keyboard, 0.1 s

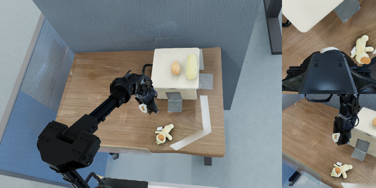R -130 687 310, -1 100 -1, 69 0 -72, 34. Camera 767, -19 87 45, 98 21 0

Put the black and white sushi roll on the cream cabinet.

> r2 w1 x13
